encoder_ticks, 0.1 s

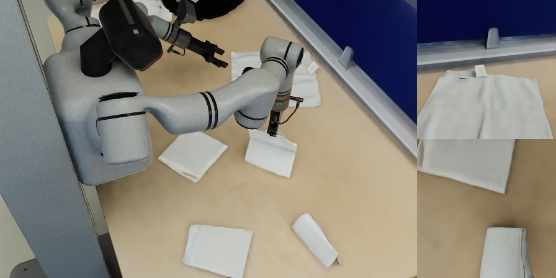R joints 83 99 -134 -43 -97 -73 85, 434 -30 137, 11 15 -98, 65 73 19, 9. L joints 2 -122 59 96 126 63 -131, 424 327 143, 80 -21 -56, -24 -97 2, 64. Camera -70 -785 1082, 25 62 -74, 93 -37 0
2998,3175,521,1562,943,1223,3013,9,2072,665,2717,3141,3477,2762,561,64

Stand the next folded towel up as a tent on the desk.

2875,3043,511,1274,895,1255,3174,0,2072,665,2717,3141,3477,2762,561,64
